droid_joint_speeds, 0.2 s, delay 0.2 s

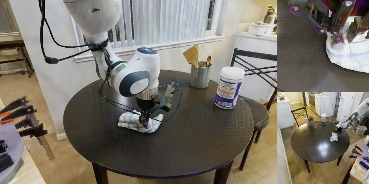R joints -51 62 23 -106 -34 163 -123, 552 -217 50, 12 14 -98, 88 44 17, 21. Camera 127 -597 506, 63 62 -47, 69 -72 -3

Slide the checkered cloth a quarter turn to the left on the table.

[0.39, 0.42, 0.14, 0.76, 0.03, -0.38, -0.24, 1.00]
